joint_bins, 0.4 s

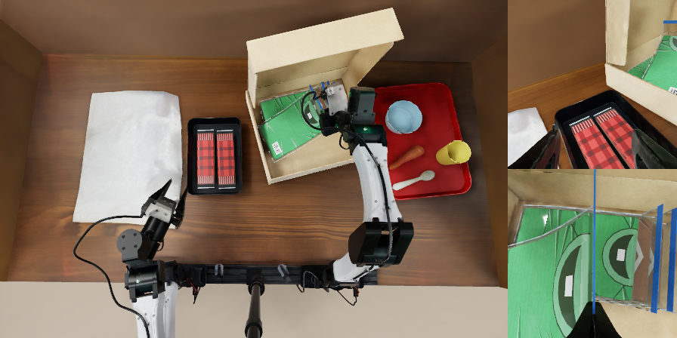R joints -1 110 93 -40 -17 -17, 490 -207 180, 53 30 -80, 39 -92 -8, 1. L joints 13 24 20 -7 32 14, 253 205 246, 91 -37 -17, -39 -91 -12, 46. Camera 154 0 1056, 18 0 -98, 1 -100 0

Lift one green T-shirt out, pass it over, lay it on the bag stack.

126 116 155 85 120 111 0 127 157 163 102 152 163 123
